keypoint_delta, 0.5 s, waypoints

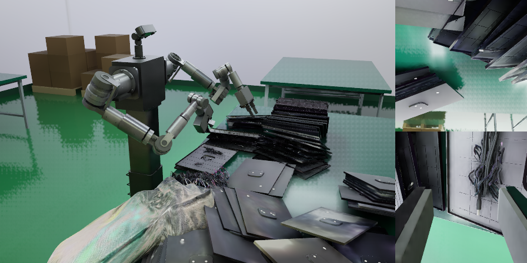R 71 684 1920, 33 76 56, -35 65 -67, 30. L 323 585 1903, 49 84 -23, 37 4 93, 80. Camera 905, 0 34 94, 100 0 0

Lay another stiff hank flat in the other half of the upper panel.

R481523358517521464531504457 L500500500498500496502500504
